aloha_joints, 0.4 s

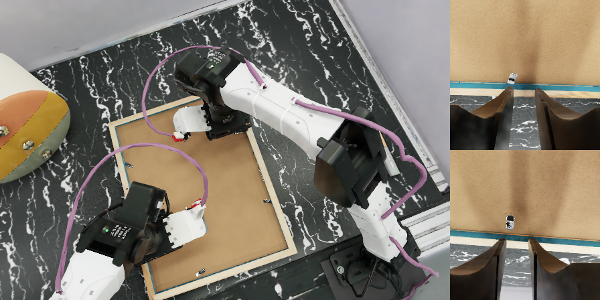R joints 29 133 118 -79 -1 -61, 389 -125 59, -5 -2 -100, 100 0 -5, 25. L joints -38 90 57 -53 6 51, 204 158 47, 0 -13 -99, -100 -2 1, 24. Camera 142 2 757, 27 -10 -96, -35 -94 0
[-0.658, 1.567, 0.987, -0.924, 0.110, 0.891, 0.28, 0.514, 2.326, 2.062, -1.370, -0.022, -1.061, 0.29]

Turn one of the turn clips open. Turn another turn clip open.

[-0.653, 1.562, 0.986, -0.922, 0.127, 0.902, 0.28, 0.520, 2.307, 2.080, -1.369, -0.032, -1.061, 0.31]
